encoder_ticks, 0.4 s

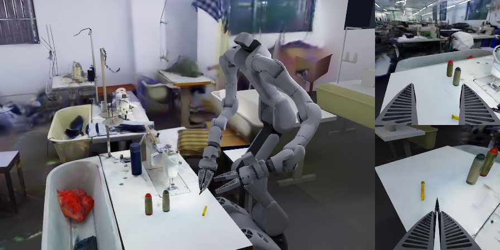R joints -58 -1 -48 -94 -7 -38 3, 367 246 60, 48 59 -65, 78 -63 0, 12. L joints 94 30 -36 -91 -31 -5 -48, 392 483 213, 87 -31 -38, -33 -94 0, 97. Camera 970 1690 992, -32 -88 -34, -94 34 0
1388,2036,1501,984,1964,1616,2084,12,3117,2392,1635,1010,1698,1990,1502,97

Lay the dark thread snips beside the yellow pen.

1461,2175,1514,1209,1956,1696,2038,0,3117,2392,1635,1010,1698,1990,1502,97
